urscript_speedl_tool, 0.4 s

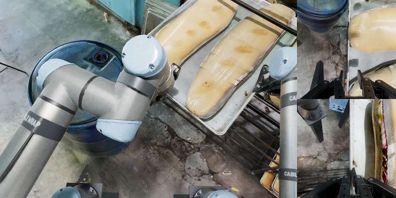R 387 648 330, -39 92 0, -71 -31 63, 8. L 61 589 300, 22 94 26, 62 -34 71, 35. Camera 1005, 1 91 42, 100 -1 0

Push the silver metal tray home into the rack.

speedl(in_tool([0.000, 0.000, 0.000, 0.00, 0.00, 0.00]), a=5) # right
rq_move(255) # right
speedl(in_tool([0.001, -0.001, 0.005, 0.00, 0.00, 0.00]), a=5) # left
rq_move(153) # left
